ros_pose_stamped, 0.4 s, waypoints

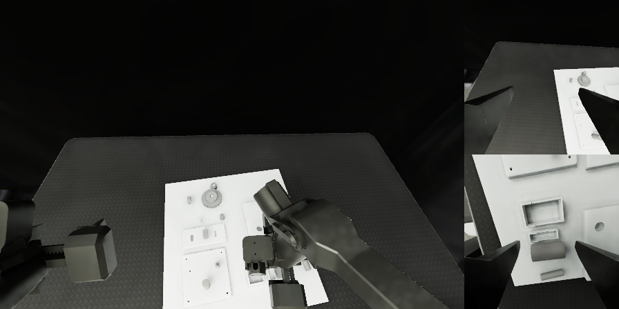R 327 -93 72, 0 7 -100, 100 -6 -1, 74. L 354 254 277, 75 2 -66, 3 -100 1, 86. Camera 232 25 602, 61 -6 -79, -7 -100 3
right_pose: {position: {x: 0.3269, y: -0.0934, z: 0.0719}, orientation: {x: -0.729, y: -0.683, z: -0.023, w: 0.028}}
right_gripper: {position: 0.0735}
left_pose: {position: {x: 0.3544, y: 0.2542, z: 0.2766}, orientation: {x: -0.911, y: -0.014, z: -0.413, w: 0.002}}
left_gripper: {position: 0.0860}

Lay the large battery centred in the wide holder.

right_pose: {position: {x: 0.3251, y: -0.1222, z: 0.0702}, orientation: {x: -0.679, y: -0.733, z: -0.022, w: 0.031}}
right_gripper: {position: 0.0737}
left_pose: {position: {x: 0.3544, y: 0.2542, z: 0.2768}, orientation: {x: -0.910, y: -0.014, z: -0.414, w: 0.002}}
